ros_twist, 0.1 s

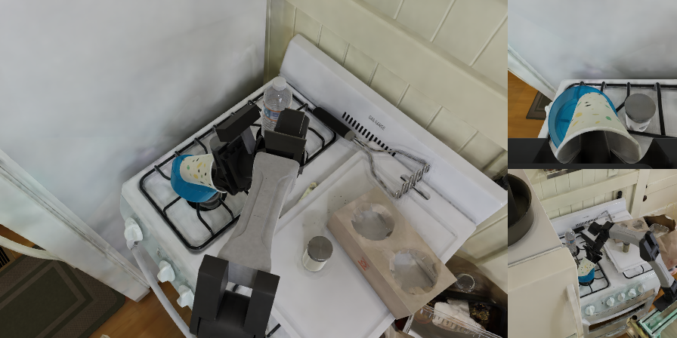R 401 262 109, -13 81 -56, 96 -2 -26, 34. Camera 148 9 815, 38 27 -88, 58 -82 1

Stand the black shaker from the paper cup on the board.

twist: {linear: {x: 0.013, y: -0.048, z: 0.031}, angular: {x: 0.00, y: 0.00, z: 0.00}}
gripper: {position: 0.000}
